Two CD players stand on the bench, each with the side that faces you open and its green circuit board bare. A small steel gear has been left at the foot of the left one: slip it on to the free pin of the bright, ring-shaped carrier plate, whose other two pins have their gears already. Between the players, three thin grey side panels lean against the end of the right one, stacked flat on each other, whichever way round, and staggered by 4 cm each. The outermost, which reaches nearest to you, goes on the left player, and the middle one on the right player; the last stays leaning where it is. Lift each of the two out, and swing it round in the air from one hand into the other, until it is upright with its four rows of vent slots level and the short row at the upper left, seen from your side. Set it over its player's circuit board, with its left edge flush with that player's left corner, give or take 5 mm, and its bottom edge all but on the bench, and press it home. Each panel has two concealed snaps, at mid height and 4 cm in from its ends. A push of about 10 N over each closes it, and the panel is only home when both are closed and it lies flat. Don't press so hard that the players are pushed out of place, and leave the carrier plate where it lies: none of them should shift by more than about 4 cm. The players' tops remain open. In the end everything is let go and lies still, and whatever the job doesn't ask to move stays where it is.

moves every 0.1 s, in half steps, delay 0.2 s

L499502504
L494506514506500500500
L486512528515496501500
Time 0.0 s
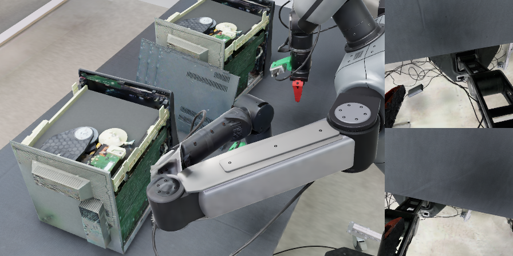C543 R578715518511599492531504595093 L540713424523597504557483580094

L475518539522494503500
L464524545525492505500
L449530550528490508500
L435534548531488511500
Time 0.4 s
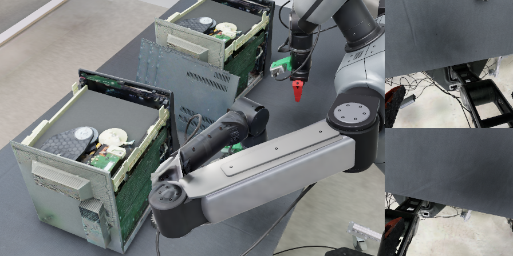C543 R578715518511599492531504595093 L536715430521597516555475580094

L423536541530488516500
L409538529528490523500
L400540515526492529500
L394542498521494533500
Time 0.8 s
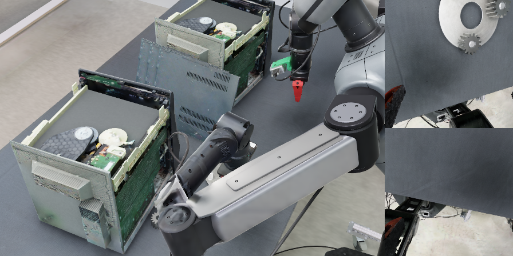C543 R578715518511599492531504595093 L522721441509592538553463576094

L395542481515496535500
L395540466510500539500
L403538453507502542500
L415534443501504542500
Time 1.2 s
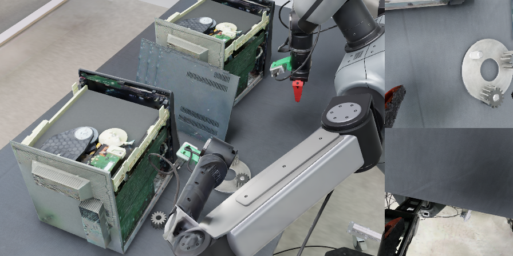C543 R578715518511599492531504595093 L501728442487584552560465572094

L428532439496508539500
L439526440494510533500
L452522442493510530500
L463518449491510526500
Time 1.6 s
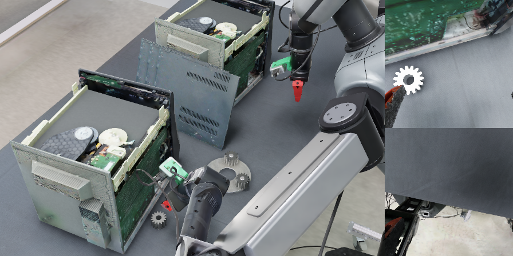C543 R578715518511599492531504595093 L483734432466577554571483568094

L477514461491508519500
L488508476495506510500
L499504492
hold
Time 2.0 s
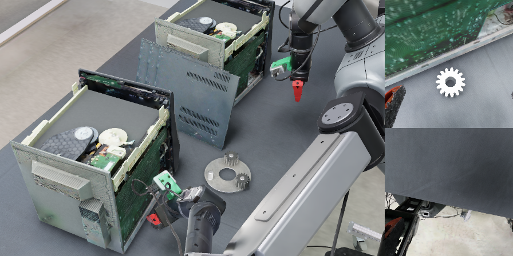C543 R578715518511599492531504595093 L476737424457573553576498564094

hold
hold
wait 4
L495510504500500500468
L490520507500500500468
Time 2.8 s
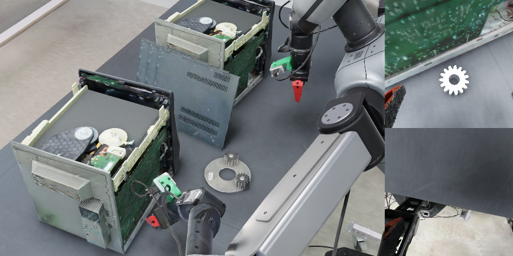C543 R578715518511599492531504595093 L476737423457573553577499564094

L488528510500500500480
L492528515
L492526515
L491522511
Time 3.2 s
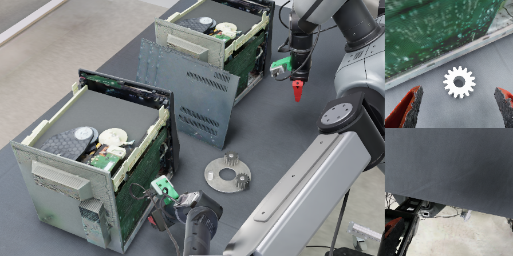C543 R578715518511599492531504595093 L474741423456573552577501563063

L493520513
L495518512
L498518513
L497516511
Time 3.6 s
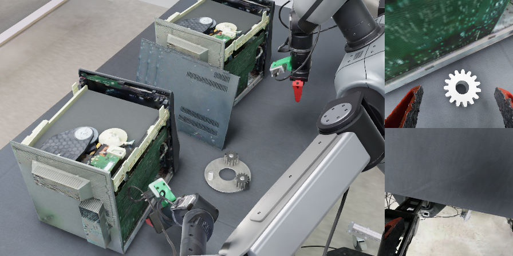C543 R578715518511599492531504595093 L472745425456573552577501563063

L497516509
L497514509
L497514509
L497512509
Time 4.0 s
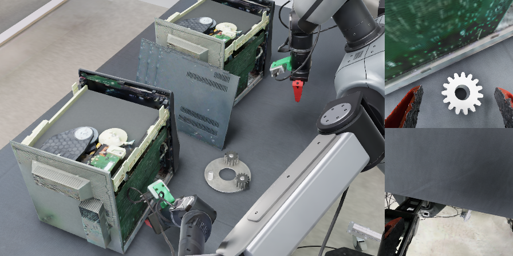C543 R578715518511599492531504595093 L471748426457573552578501563063

L498510507
L500508506
L499508504
L499510504
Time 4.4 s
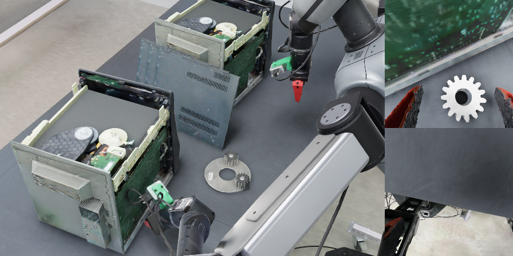C543 R578715518511599492531504595093 L471750427457573553578501563063

L499508504
L501508504
L502506506
L501506504
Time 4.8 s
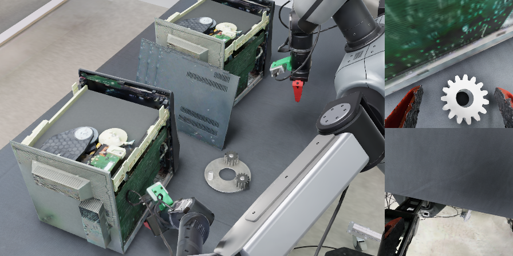C543 R578715518511599492531504595093 L470751427457573553578501563063

L499506504
L499506504
L499506504
L501506504
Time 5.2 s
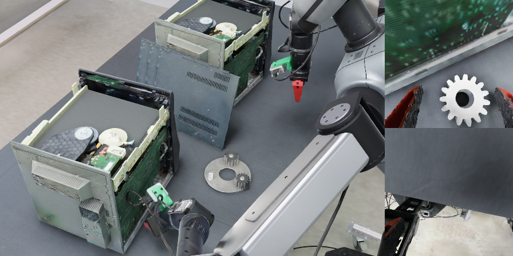C543 R578715518511599492531504595093 L470752427457573552578501563063

L501508504
L501508504
L499506504
L499506504
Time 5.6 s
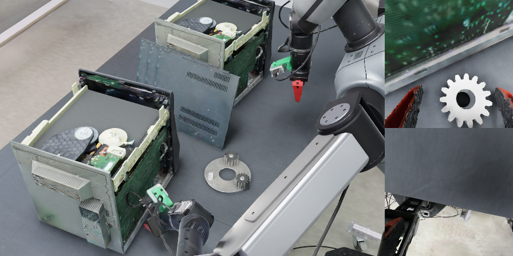C543 R578715518511599492531504595093 L470753427457573552578501563063

L501504504
L501502504
L501502504
L501500504
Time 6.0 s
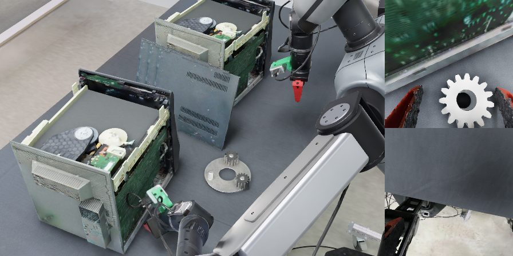C543 R578715518511599492531504595093 L470754427457573553578500563063

L501500504
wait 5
L500500500500500500460
L498500501500500500460
L500500500500500500460
L497500499500498500460
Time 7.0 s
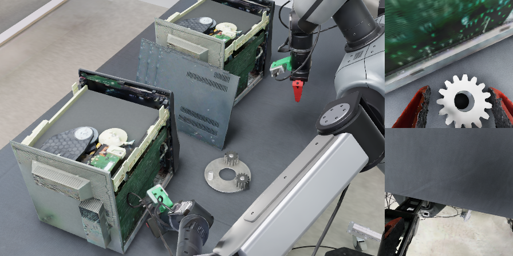C543 R578715518511599492531504595093 L470754428457573553578500563046

L497500499500498500460
L500500500500500500460
hold
hold
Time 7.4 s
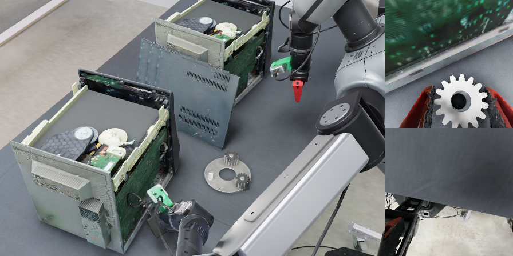C543 R578715518511599492531504595093 L470754428457573553577500563042

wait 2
R496498499501494502460 L502490499
R492494501501486502460 L503478497
R490492501501482504460 L506470494
R487492500502480506471 L507462496
R485492500502480506483 L503460497
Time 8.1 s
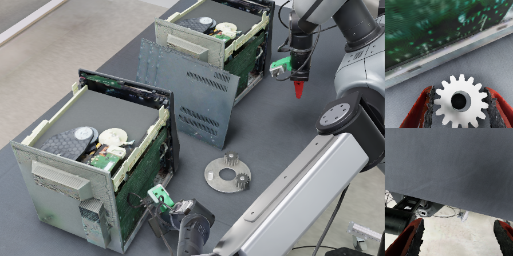C543 R578715518510599492527505596061 L471754428457574552577499564042

R483490499502476506494 L506462500
R481488500502474506500 L506462500
R479488500504474505500 L507462502501504504490
R479486500504472507500 L509464503
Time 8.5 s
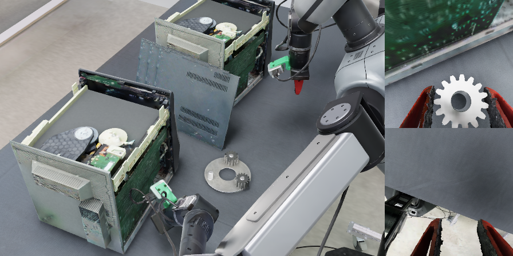C543 R576714518508599494513505599032 L473749427458574552577499564042

R477484499502468508500 L512466505
R475484500502464508500 L516468510503504501490
R475482500505462509500 L517468514503506503490
R475482500505460509500 L517472514501506504490
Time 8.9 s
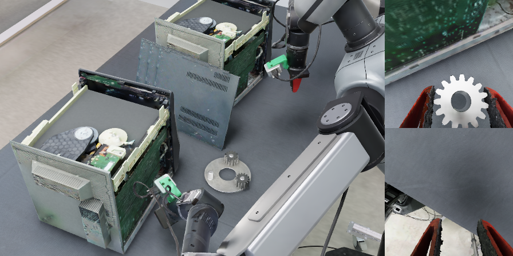C543 R572711519504600497489503599032 L477744428458574553578499563042

R472482498505460509500 L517476515501506502490
R470482499505462509500 L516478518503506501490
R470482499505460509500 L517480522503508501490
R471482501505460509500 L520484523503508501490
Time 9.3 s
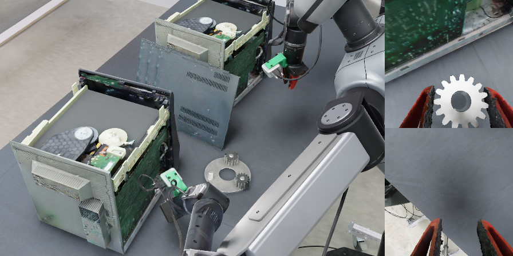C543 R568708519500600500462500592032 L480740429460574554579499561042

R471482501506462511500 L521484525503508501490
R470482499507462510500 L524486528503508501490
R472482496507462510500 L524488528503508501490
R470482497507460510500 L524488528503508501490
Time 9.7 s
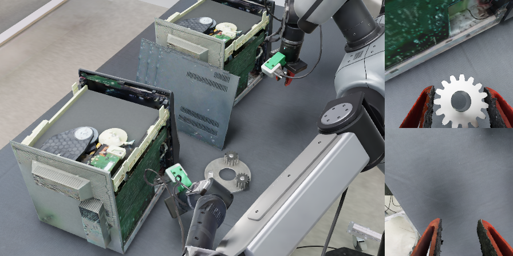C543 R563705519494600502437495578032 L483739432461574555581499558042

R470482499507460508500 L524490528503508501490
R470482499507462508500 L524490528503508501490
R470482499507462510500 L526492528503510501490
R470482497507462510500 L526494528503510501490
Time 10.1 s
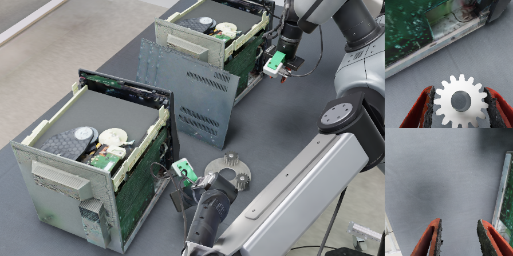C543 R559703519489599504420488559032 L487738435463574556583499556042

R472482496507462510500 L526494528503508501490
R471482495505462509500 L526494528504508501490
R471484495505462509500 L528494529504510501490
R470484497506464511500 L526494528503510501490
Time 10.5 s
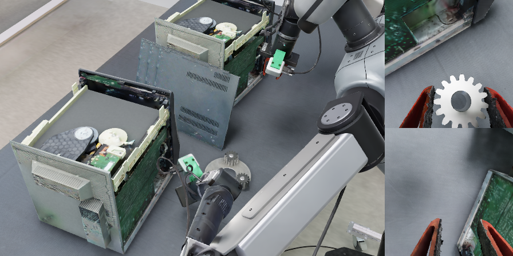C543 R553699519481598505407480531032 L491738440466574558586499552042

R472484498507462510500 L526494529503508501490
R472482498507462508500 L526494529502508499490
R472482498507464508500 L528494529502510499490
R470484499506464511500 L528494529504510499490
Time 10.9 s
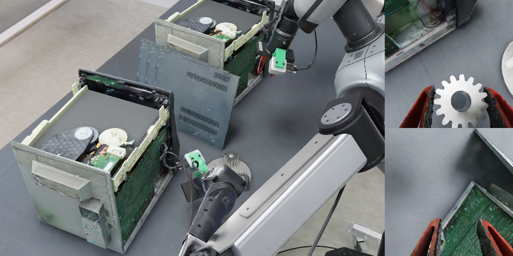C543 R548697518475597503403474502032 L495739444468574559588499548042

R470484499506464511500 L528496529504508501490
R471486501507466508500 L527498527503508501490
R473486502507466508500 L527498527503508501490
R482490502502480506500 L519494521503506501490
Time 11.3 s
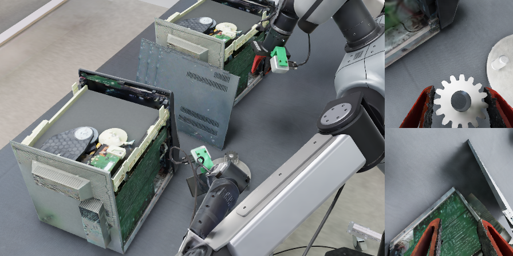C543 R543694517469595499408470474032 L499739448471574561590499544042

R484490503502484506500 L519496519503506501490
R480490502504478507500 L517496520503508501490
R480492502504478507500 L519496519503508501490
R482492502504482505500 L516498518502506499490
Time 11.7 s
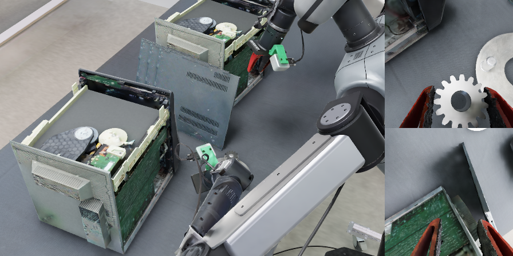C543 R540693516466594496416468456032 L502740451473574561591499541042

R484494501504482505500 L516500516
R484494501504482505500 L514500517502504499490
R486494502501486504500 L513500515
R488494502501488504500 L511500513503504501490
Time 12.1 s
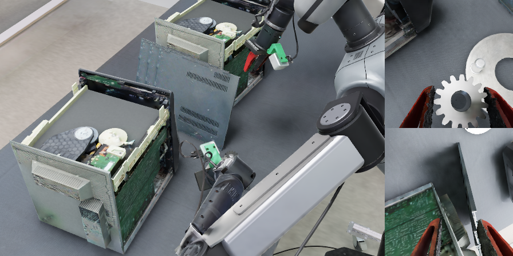C543 R537692516464593494425467443032 L505741454475574562592499539042

R489494504501490504500 L511500513
R490494501501490504500 L508500512503504501490
R489496504501490504500 L508500512
R490496503501490504500 L507498510503504501490
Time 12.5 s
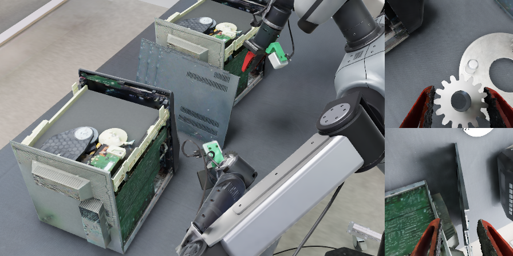C543 R535691516463592491432466435032 L506742455476574562593498538042

R490496503501494504500 L507498510
R492496502501496502500 L505496509
R492498502501496502500 L505496509
R494498500501494502500 L505496509501504504490
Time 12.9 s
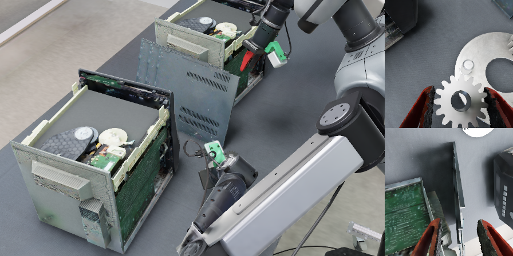C543 R533691516462592490437466430032 L507743456477574563593498537042

R496498499 L505498509
R494498502501496502500 L505498509
R494498502501494502500 L504498507
R494498502501494502500 L504496507
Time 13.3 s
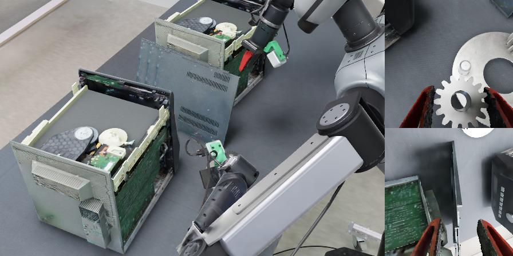C543 R533690515461592489440466428032 L508743457477574563593499536042

R494498502 L505496509
R494498502501496502500 L503496510
R494498502 L502496508
R494498502501496502500 L502498508503504501490
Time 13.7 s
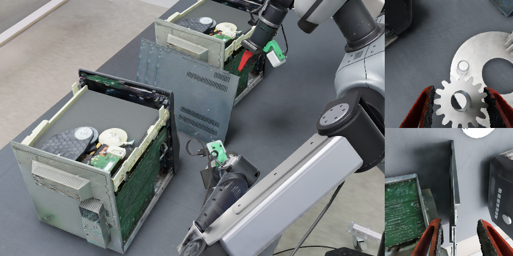C543 R532690515461591488443466425032 L509744457477574563593499536042

R494498502 L504498507
R494498502501496502500 L505498509
R494498502 L505496509
R496498501 L504494507
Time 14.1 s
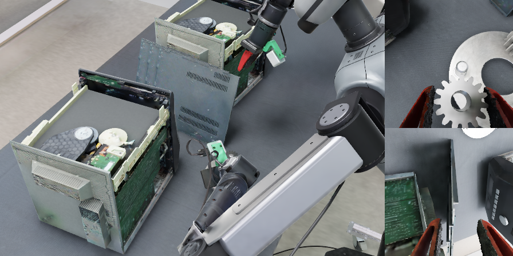C543 R531690515461591488446466423032 L509744458477574563594499535042

L501494504
L501494504
L501494504
L501494504
L501494504
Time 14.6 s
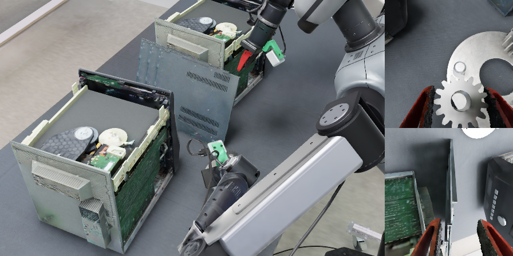C543 R531690515460591488447466422032 L509744458477574563594499535042

L503496503
L503496501
hold
hold
hold
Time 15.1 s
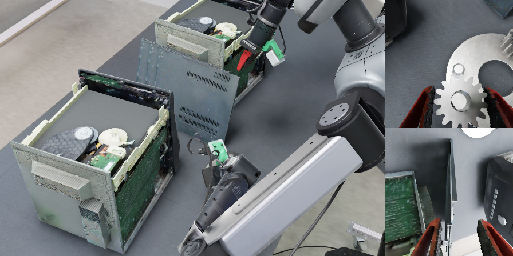C543 R531690515460591487447466422032 L510744459477574564594500534042

hold
L495500512
L493500523
L491500524
L489500525
L489502525
L491502519
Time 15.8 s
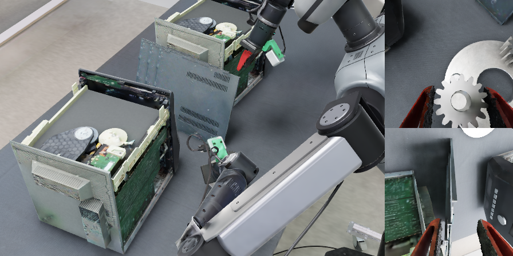C543 R531690515460591488447466422032 L509743462478573564594499534042

L493502517
L492502515
L493506513
L494510508
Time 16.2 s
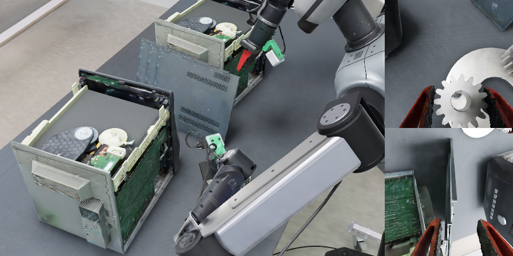C543 R531690515460591488447466422032 L508744465478573564594499533042

L497516503
L501518502
L501516502
L501514502
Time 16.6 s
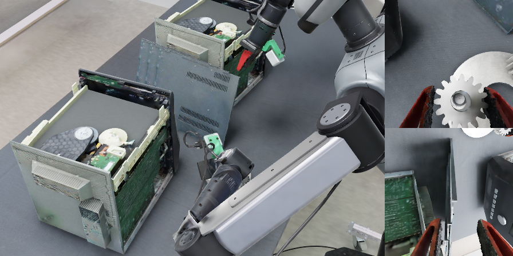C543 R531690515460591488447466422032 L507745466477573564594500534042

L502516499
L500514500
L500514500
L500514500
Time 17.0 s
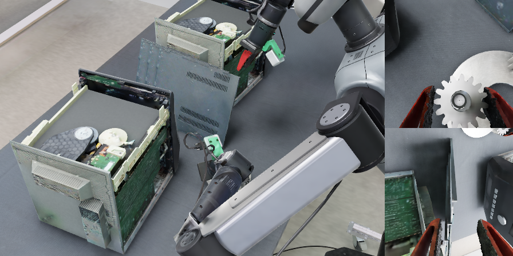C543 R531690515460591488447466422032 L507747467477573565594500534042

L499512498
L502510499
L502510499
L499510498
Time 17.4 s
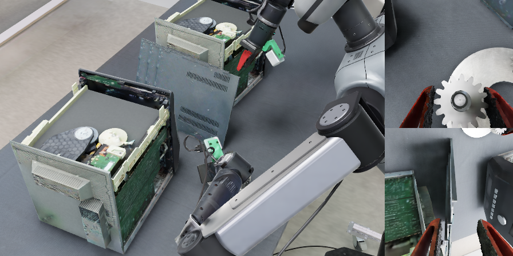C543 R531690515460591488447466422032 L507749467477573564594500534042

L500510500
L500510500
L499510498
L499510498
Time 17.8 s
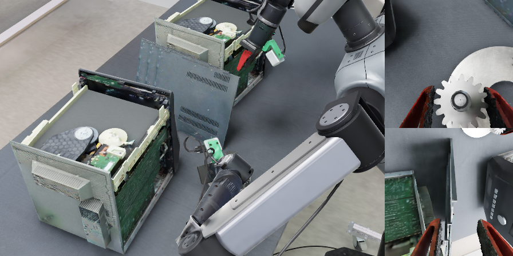C543 R531690515460591488447466422032 L507750467477573564594500534042

L499510498
L499510498
L500510500
L500510500
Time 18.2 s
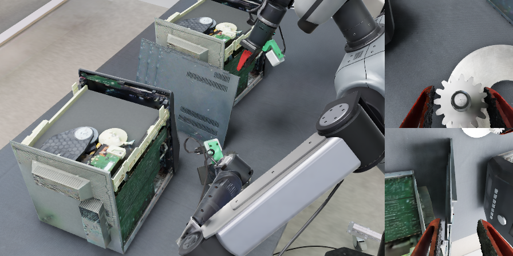C543 R531690515460591488447466422032 L507751467477573565594500534042

L500510500
L500508500
L500506500
L499506498
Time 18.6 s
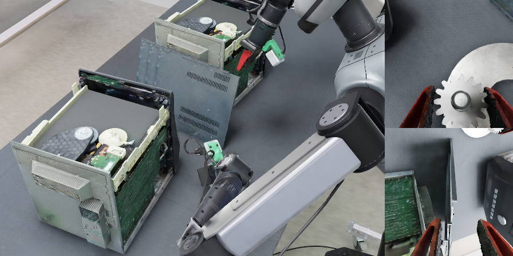C543 R531690515460591488447466422032 L507752467477573564594500534042

L499506498
L500504500
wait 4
R494512500 L502500499500500500514
R487522500 L502500499500500500514
R487530498 L500500500500500500513
R491532497
R490532495 L501492496
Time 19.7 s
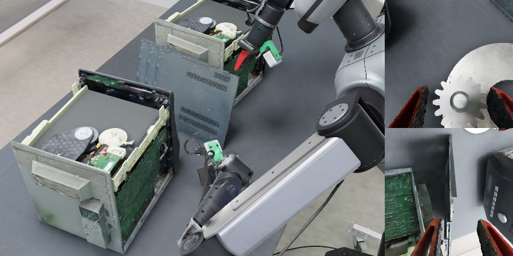C543 R528691516459590488447465423032 L507752467477573564594500534054

R491534490 L501482491
R493532490 L501480491
R496528489 L498476488
R498522492 L498472486
